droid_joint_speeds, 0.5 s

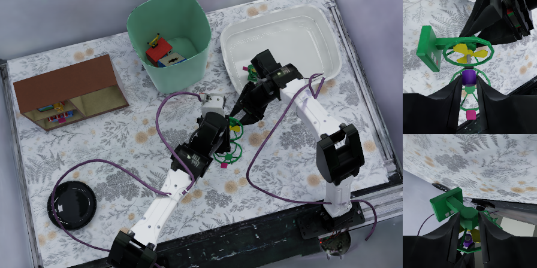R joints 13 116 94 -62 -35 62, 357 -97 134, -4 58 -82, -74 -57 -37, 28. L joints -47 102 90 -36 1 -28, 308 -48 191, 46 -50 -74, -40 -86 32, 20. Camera 57 88 1387, 22 -6 -97, -27 -96 0

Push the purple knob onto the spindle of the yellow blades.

[0.00, 0.00, 0.00, 0.00, 0.00, 0.00, 1.00, 0.00, 0.01, 0.01, 0.01, 0.00, 0.00, 1.00]
